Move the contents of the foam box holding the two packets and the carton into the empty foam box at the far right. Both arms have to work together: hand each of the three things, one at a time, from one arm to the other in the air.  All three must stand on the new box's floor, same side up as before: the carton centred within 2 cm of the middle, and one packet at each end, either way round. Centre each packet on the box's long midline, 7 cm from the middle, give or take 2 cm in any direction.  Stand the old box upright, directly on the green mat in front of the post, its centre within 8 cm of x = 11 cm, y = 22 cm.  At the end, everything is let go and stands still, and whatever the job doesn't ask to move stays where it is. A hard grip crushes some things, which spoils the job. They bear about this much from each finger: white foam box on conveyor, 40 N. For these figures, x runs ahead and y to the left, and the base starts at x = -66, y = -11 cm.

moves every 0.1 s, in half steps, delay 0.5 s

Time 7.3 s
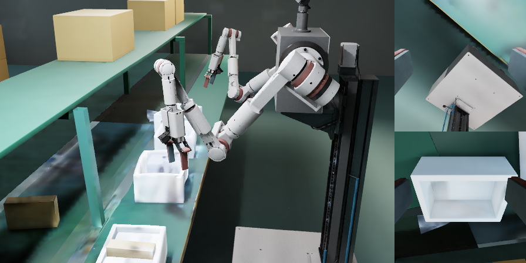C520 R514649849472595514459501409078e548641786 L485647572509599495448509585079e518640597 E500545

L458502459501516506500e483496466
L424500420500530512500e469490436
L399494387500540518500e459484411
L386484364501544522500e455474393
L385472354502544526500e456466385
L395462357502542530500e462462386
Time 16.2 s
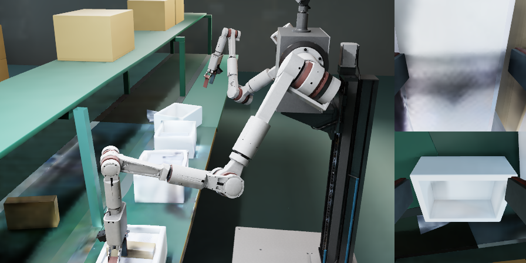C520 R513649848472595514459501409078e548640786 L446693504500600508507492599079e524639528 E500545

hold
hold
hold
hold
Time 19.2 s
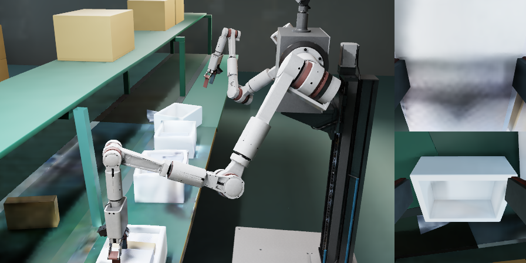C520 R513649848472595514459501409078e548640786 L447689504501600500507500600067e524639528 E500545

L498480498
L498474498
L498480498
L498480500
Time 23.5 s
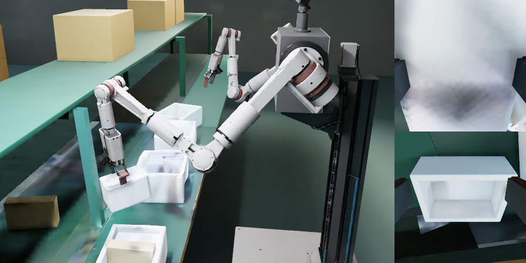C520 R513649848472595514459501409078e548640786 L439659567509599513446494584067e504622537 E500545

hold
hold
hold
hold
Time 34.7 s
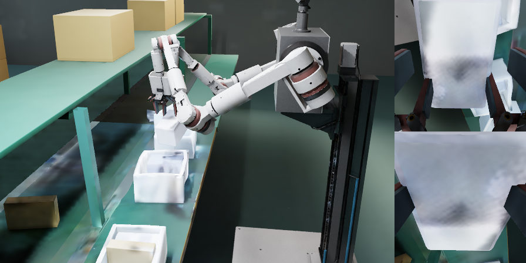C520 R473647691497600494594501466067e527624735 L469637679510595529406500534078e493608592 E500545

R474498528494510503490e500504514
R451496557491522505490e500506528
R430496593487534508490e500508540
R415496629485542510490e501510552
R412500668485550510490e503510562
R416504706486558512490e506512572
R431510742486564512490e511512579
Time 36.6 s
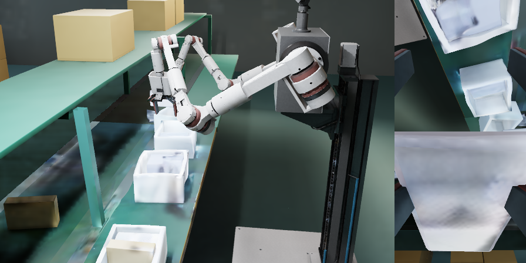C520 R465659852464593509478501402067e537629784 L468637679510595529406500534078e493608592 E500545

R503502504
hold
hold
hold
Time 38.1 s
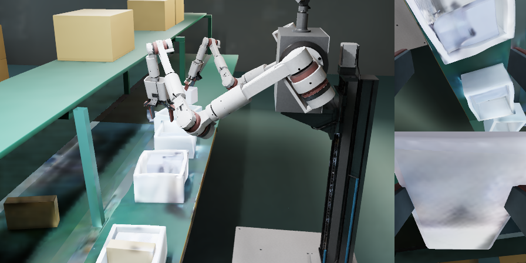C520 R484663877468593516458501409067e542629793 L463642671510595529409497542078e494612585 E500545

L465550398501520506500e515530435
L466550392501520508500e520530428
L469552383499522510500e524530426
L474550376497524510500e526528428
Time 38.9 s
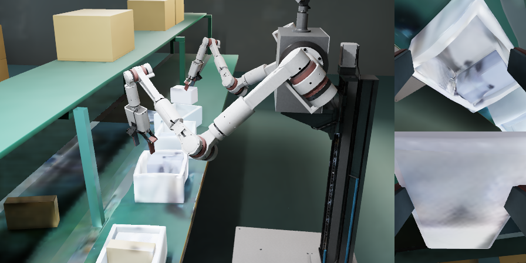C520 R484663877468593516458501409067e542629793 L447663628509596528430486570078e500625557 E500545

L495536363493526509500e536510428
L499530363491526509500e537506430
L503524366491526509500e537502432
L506518370491526509500e537500434
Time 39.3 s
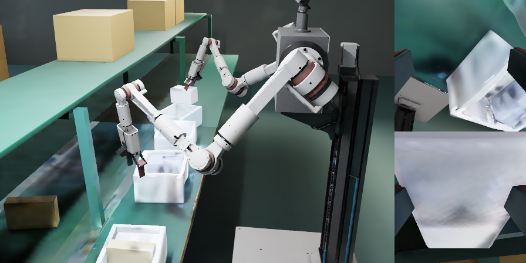C520 R484663877468593516458501409067e542629793 L444672600507597524447483583078e507629542 E500545

L508514374489524508500e536496438
L510510383489524506500e533492445
L513504391491524505500e531492449
L514500397491522505500e532492453
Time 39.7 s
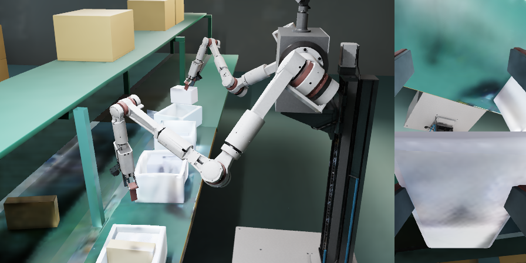C520 R484664877468593516458501409067e542629793 L444678571504598517468485594078e514630527 E500545

L513498407490520503500e528490458
L513496419490520503500e523488464
L510494430492518503500e522490469
L510494442492514501500e517490475
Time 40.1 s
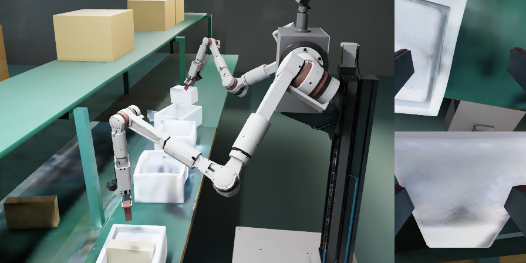C520 R484664877468593516458501409067e542629793 L445679550502599510485491598078e521629517 E500545

L508494454494510501500e513492480
L506496469496508501500e510494486
L503496481e505496493
L501498494e502498498
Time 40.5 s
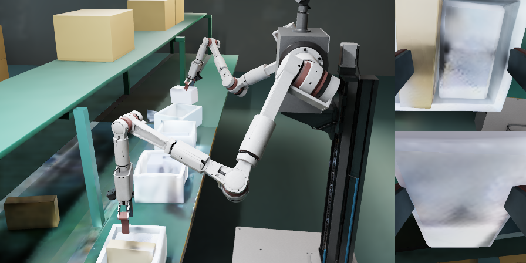C520 R484664877468593516458501409067e542629793 L448678532500600503501497600078e526627509 E500545

hold
hold
hold
hold
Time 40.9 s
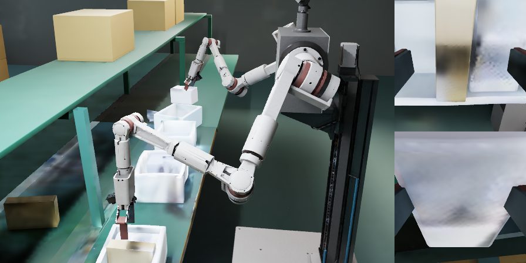C520 R484664877468593516458501409067e542629793 L449677524500600500507500600078e528626505 E500545

R495510497 L502506498500502500481
R489520495500500502490 L501510494500504500481
R489524493 L501512494500502500487
R491526495500498502490 L501512496500502500500
R494526499 L502514498500504500500
R498518498 L502508498
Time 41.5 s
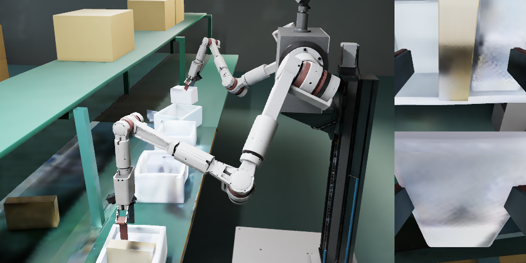C520 R484664877467593517458502409067e542630793 L449678524500600499508501600066e529626505 E500545

R498520498e514514502 L502508498500504500500
R498526500e516518502 L502512498
R504520501 L502510498
R504520499 L502510498500504500500
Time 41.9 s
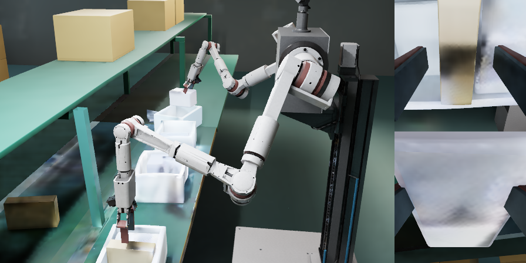C520 R482669877466593517458502409067e543632792 L449680524499600500511500599058e530627504 E500545

R500524500 L502512498
R502520500 L502510500500504498500
R500520500 L502512502
R500524500 L501514506
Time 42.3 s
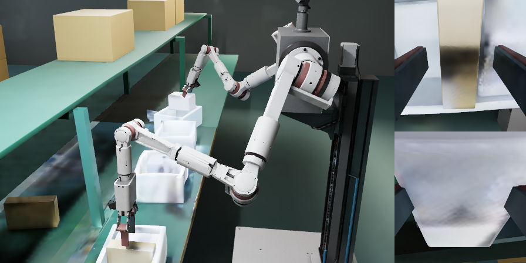C520 R481674875466593516459501409067e545634791 L450682523499600500512500599058e531627504 E500545

R502518498 L499510506
R500520498 L500510502
R500526500 L500512500
R502518500 L502510500
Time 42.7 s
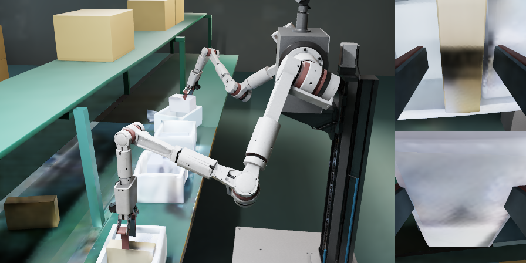C520 R482678877466593517459502409067e547636791 L450684523500600499515501599058e532627504 E500545

R500518500 L502508500
R500526500 L500510500
R502520498 L500508502
R500520498 L500506500
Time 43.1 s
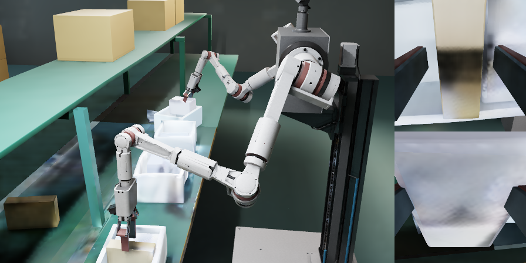C520 R482683877466593517459502409067e548637790 L450687523500600499515501599058e532628504 E500545

R500524500 L500506500
R502518500 L502506500
R500520500 L502506500
R500526500 L500506500
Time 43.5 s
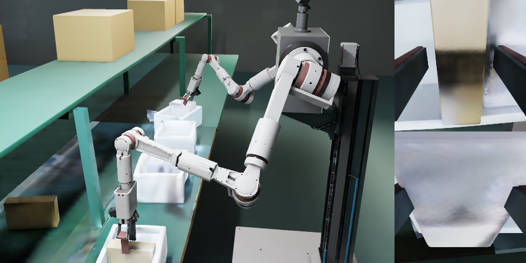C520 R482687877466593517459502409067e549639790 L450688523500600499515501599058e532629505 E500545

R502518498
R500512498
R500512500 L500502502
R500514500 L500504500
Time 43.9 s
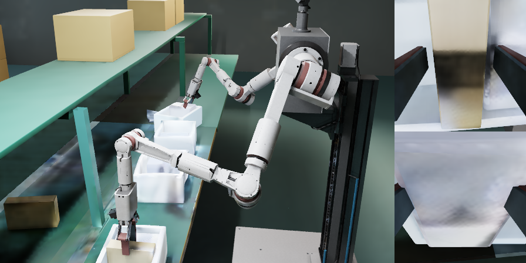C520 R482691877466592517459502409067e550640789 L450689523500600499515501599058e533629505 E500545

R500512500
R502508500500500500514 L500500500500500500460
R500504500500502502510 L500500500500500500460
R500500500500502500508 L500500502500500500460
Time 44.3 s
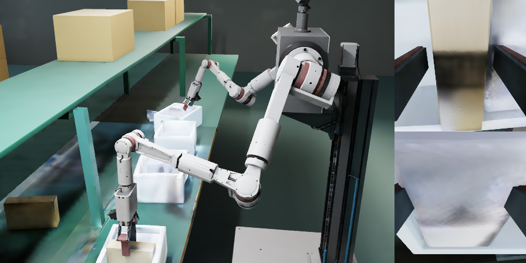C520 R482695877466592517459502409067e551641789 L450690523500600499515501599058e533629505 E500545

L500500500500500500462
L500500500500500500462
L500500500500500500462
hold
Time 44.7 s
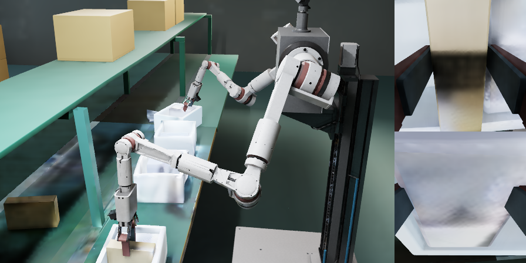C520 R481695877465592518458501409074e551641789 L450690523500600499515501599040e532629505 E500545

R501492504 L502498500500494500490
R501484508 L502494500500486500490
R501484506 L498488500500486500490
R501486504 L496484503500490500490
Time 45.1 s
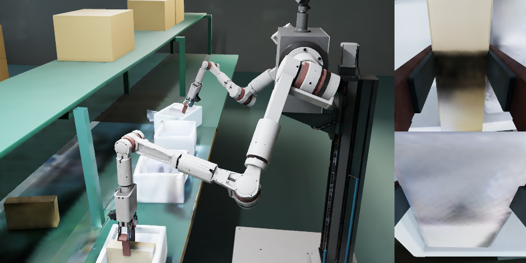C520 R482695877465592518458502409075e551641789 L450690523500600499515501599040e532629505 E500545

R500486502 L498478500
R500486500 L499474496
R500490500 L497482496
R500490502 L498482498
R500488500 L500476500
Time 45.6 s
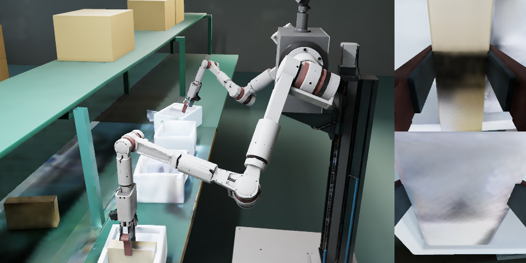C520 R482694877466592517458501409075e551640789 L450689523501600499508501600039e532629505 E500545

R500490500 L498480500
R500490500 L498480500
R500488500 L500474500
R500490500 L498482498
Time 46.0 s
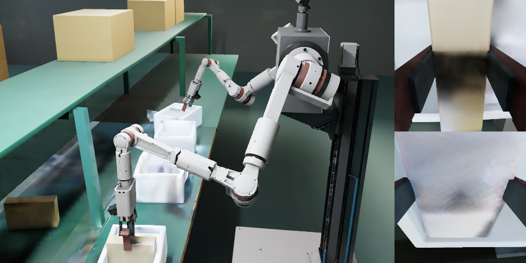C520 R482691877466592517458501409075e550640789 L450685523501600499507501600039e531628505 E500545

R500490500 L498482498
R500488502 L500474500
R500490502 L498480500
R500490500 L498480500
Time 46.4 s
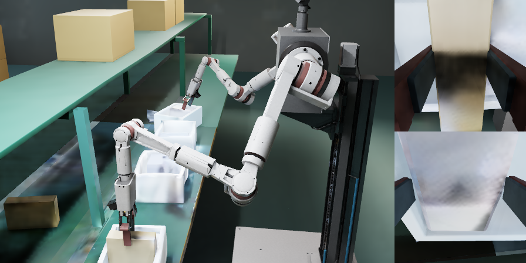C520 R482689877465592517458501409075e549639790 L450680523501600499507501600040e530627505 E500545

R500486500 L500474500
R500490500 L498480498
R500490502 L498480498
R500488500 L500474500
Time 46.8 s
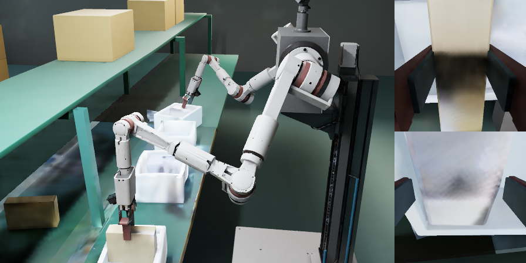C520 R482687877465592517458501409075e549638790 L450676523501600499507501600040e529625504 E500545

R500490500 L498482500
R500490500 L498482498
R500488500 L500474500
R500490502 L498480500
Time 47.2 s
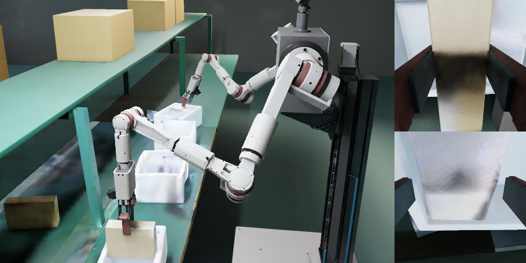C520 R482685877465592517458501409075e548638790 L450671523501600499507501600040e528624504 E500545

R500490502 L498480498
R500486500 L500474498
R500490500 L498482500
R498490500 L498482500
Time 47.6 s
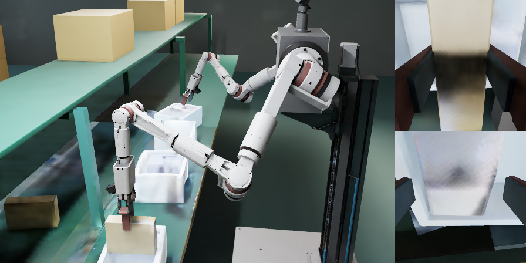C520 R482682877465592517458501409075e548637791 L450666523501600499507501600040e526622504 E500545

R500488500 L500474500
R500490502 L500480500
L498492500
hold
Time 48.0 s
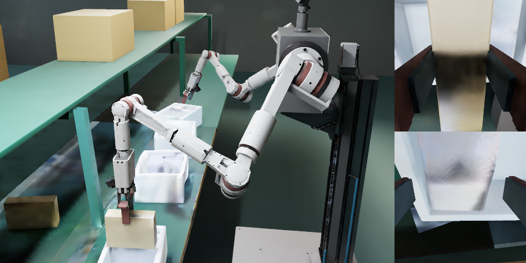C520 R482680877465592517458501409075e547636791 L450663523501600499507501600040e525620504 E500545

hold
hold
hold
L497502510502498500490e497504505
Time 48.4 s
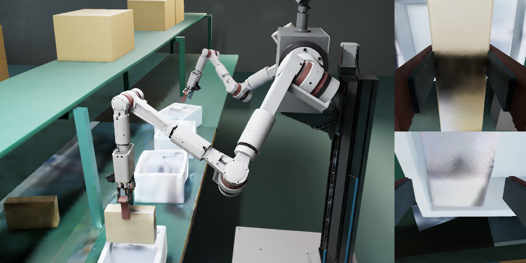C520 R482678877465592517458501409075e547636791 L450659523500600499507501600040e524619504 E500545

L492504540504492499490e483508523
L485504579506486497490e466514545
L478502616507480493490e449514568
L474494643509478493490e437510586
L476482659507478493490e433504598
L479470668505480493490e430496609
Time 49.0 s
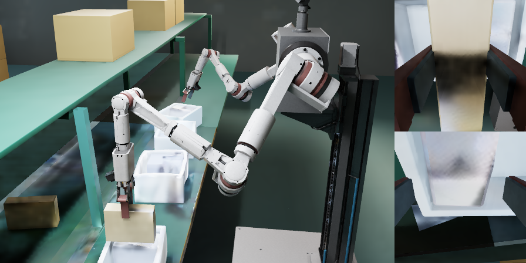C520 R481678877465592517458501409075e546636791 L449659528501600501502499600040e520620509 E500545

L483460668501482496490e434486610
L489454655499484496490e444478605
L494454632500486498490e454476593
L499460599498490500490e467478571
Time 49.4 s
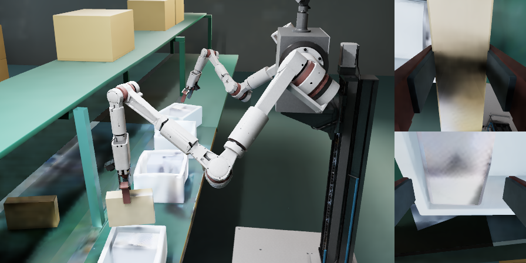C520 R480678877465592517459501409075e546636791 L445657558506600507483494598040e509621525 E500545

L500474559e482486543
L499490522e492494517
L501498504
hold
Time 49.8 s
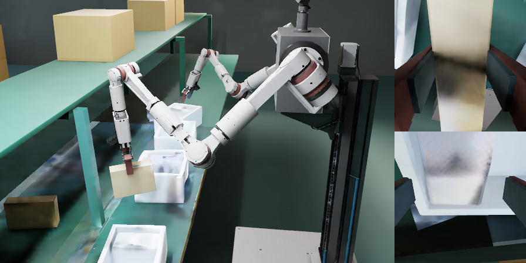C520 R481678877465592517459501409075e546636791 L443649586507599507471495595040e500618542 E500545

hold
hold
L501502506500498500490e499500504
L501504520500494500490e499502510
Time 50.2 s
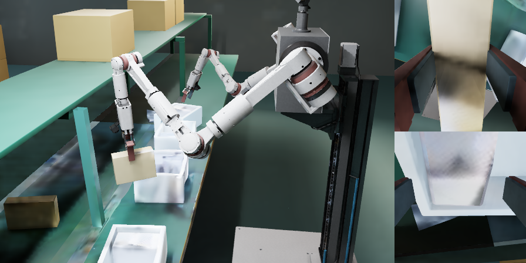C520 R481678877465592517458501409075e546636791 L443646594507600507470496595040e496616550 E500545

L501506538502488498490e497502521
L506510556504484497490e496504529
L508510572504482499490e497506535
L510512585504478497490e496504543
L516512599503476495490e497504551
L521510606503474495490e498504555
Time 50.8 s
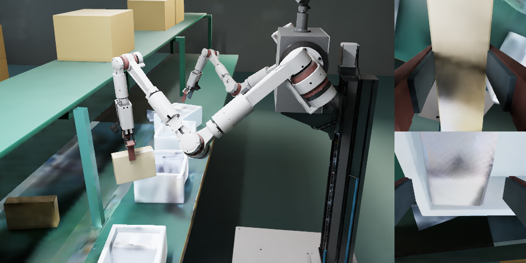C520 R481678877465592517458501409075e546636791 L443647598507599507464496593040e496616552 E500545

L524508614505470495490e500504557
L531506619505470495490e502504560
L535504620505470493490e503502562
L539502620507470493490e505500562
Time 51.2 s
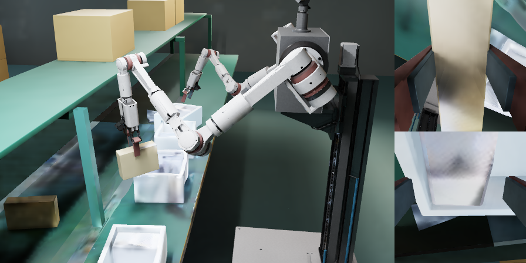C520 R481678877465592517458501409075e546636791 L445650619507599512445494584040e495617562 E500545

L545500617505470493490e506500560
L546498613505472491490e506496560
L547494604505474491490e508496555
L546492595505476493490e509496551
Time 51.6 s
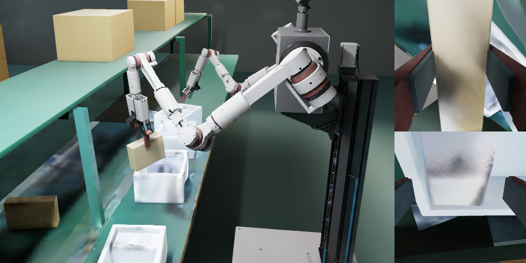C520 R481678877465592517458501409075e546636791 L451651641508598518428493569039e495618573 E500545

L544492585505478493490e508496545
L540492571503482494490e508494541
L532492558501486494490e507494533
L524494541501490496490e505496523
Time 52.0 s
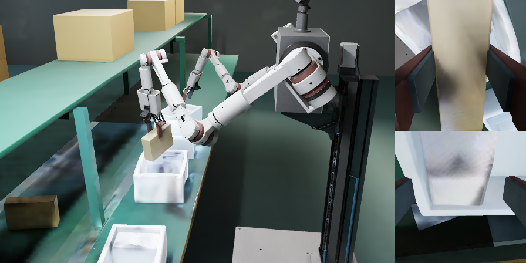C520 R481678877465592517458501409075e546636791 L460651665509597524414496550040e497617585 E500545

L513496522502494498490e504500512
L505498509e501500504
hold
hold
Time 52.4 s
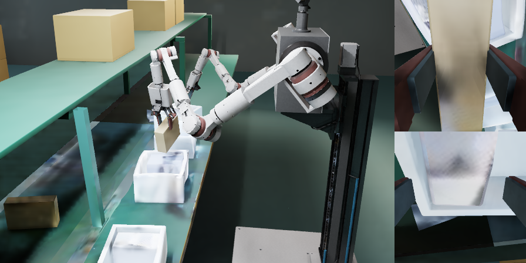C520 R481678877465592517458501409075e546636791 L468649681510596528407499537039e498617594 E500545

hold
hold
R488496488500496502500e497500496
R459488451498488502500e490500485
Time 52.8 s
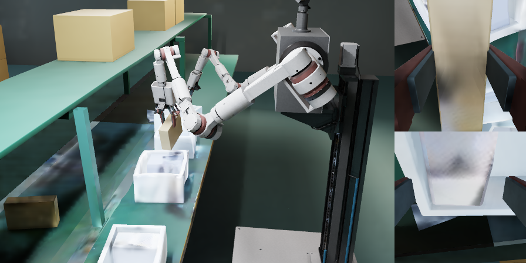C520 R481678877465592517458501409075e546636791 L470648684510595529406500534039e499616596 E500545

R422474402494478503500e478496473
R390458354494466503500e468492458
R374444308494456503500e460488445
R372432266494448503500e456486434
R385424232496442503500e455482426
R410418208498436500500e456478419
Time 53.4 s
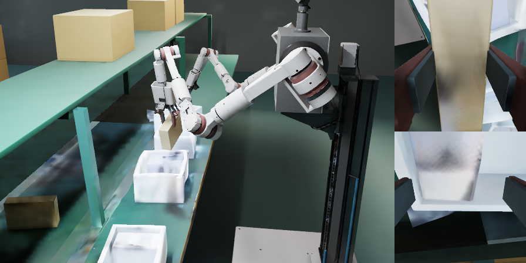C520 R471673864462592511470499405075e543635787 L470648684510595529406500534039e498616596 E500545

R442414193501432496500e456472415
R480416192505430493500e459468413
R516424203509430493500e466468414
R550434228513432492500e472468415
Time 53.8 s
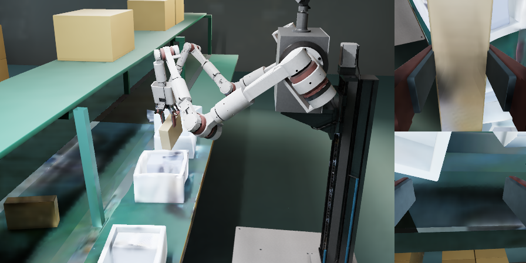C520 R447661819460592493504495400075e536632775 L470648684510595529406500534039e498616596 E500545

R573446261519434491500e476466419
R588458298521440491500e481466426
R594468337523446491500e486470433
R589478376523456493500e490472443
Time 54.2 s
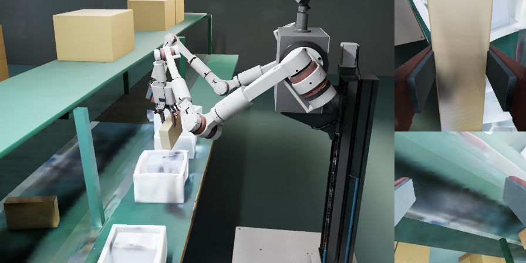C520 R444642745476594477559495419075e527625756 L470648684510595529406500534039e498616596 E500545

R576484410519466493500e494478454
R556490440516474496500e497484466
R532496467510486499500e497490482
R510498488e499496494
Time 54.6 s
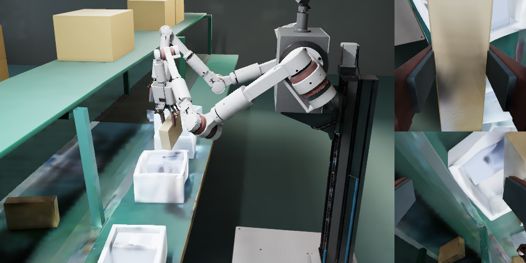C520 R461635708491598483585499447075e523619742 L470648684510595529406500534039e498616596 E500545

hold
hold
hold
hold
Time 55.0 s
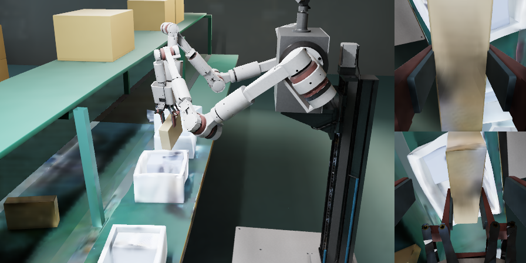C520 R473632693497600494594501465075e522616735 L470648684510595529406500534039e498616596 E500545

R500510500500500500487
R500520498500500500487
R499522496500500500490
R498520498
R498518498
